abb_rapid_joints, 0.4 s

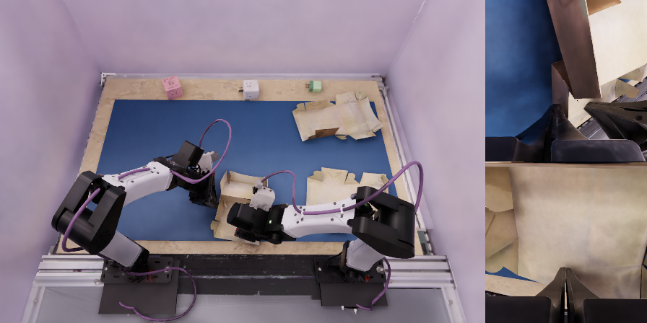R joints 73 91 42 -15 19 83, 116 13 21, 42 31 -85, -16 -90 -41, 0. L joints -30 88 42 -22 28 -29, 193 83 39, 5 -56 -83, -13 -82 55, 0. Camera -163 6 959, 48 0 -88, 0 -100 0
T_ROB_R: MoveAbsJ [73.1,90.8,42.1,-14.8,18.6,83.2], vmax, fine, tool0;
T_ROB_R: g_MoveTo 0.0;
T_ROB_L: MoveAbsJ [-30.0,87.9,42.1,-22.2,27.6,-29.3], vmax, fine, tool0;
T_ROB_L: g_MoveTo 0.0;

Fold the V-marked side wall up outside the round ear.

T_ROB_R: MoveAbsJ [73.0,91.0,41.6,-15.5,19.0,82.9], vmax, fine, tool0;
T_ROB_L: MoveAbsJ [-30.2,87.8,41.7,-21.0,28.7,-29.5], vmax, fine, tool0;
